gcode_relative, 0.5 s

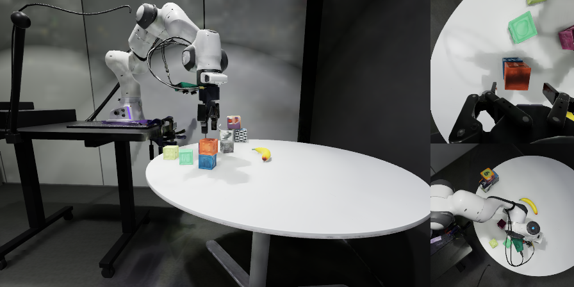R 517 -478 135, 0 0 -100, 31 95 0, 84. Camera 582 -1221 245, -6 98 -20, 100 6 0

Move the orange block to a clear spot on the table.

G91 G1 X-2.7 Y1.2 Z-34.8
